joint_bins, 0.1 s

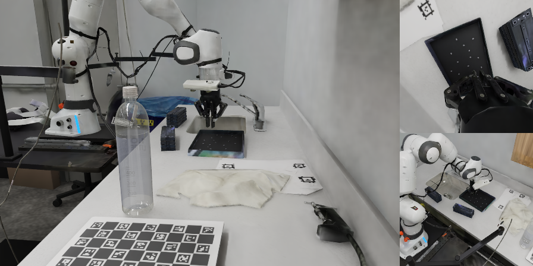R joints 5 20 -14 -126 11 146 -84, 549 -83 79, 0 1 -100, -92 38 0, 17. Camera 635 -1264 387, -10 95 -28, 99 11 -1

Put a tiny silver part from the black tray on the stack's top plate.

129 136 128 138 129 125 137 52
